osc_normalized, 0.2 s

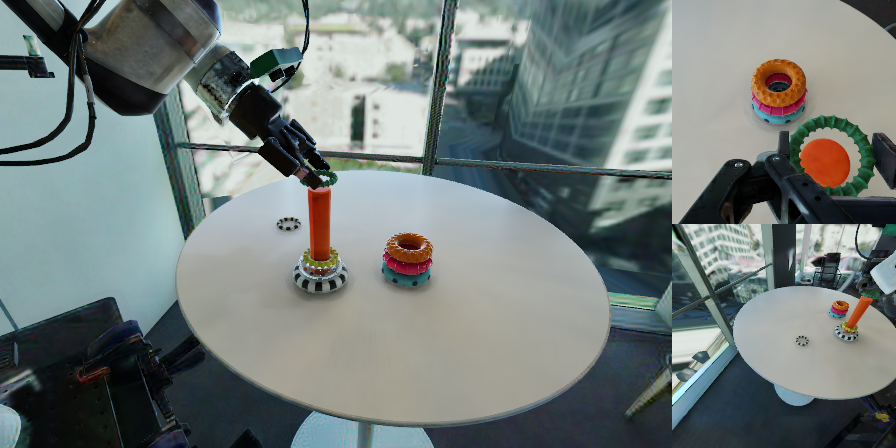R 528 9 218, 49 -55 -68, -75 -66 0, 61. Camera 212 -419 417, 55 68 -48, 78 -63 1

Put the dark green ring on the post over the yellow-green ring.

[0.002, 0.004, -0.075, 0.000, 0.000, 0.000, 0.52]
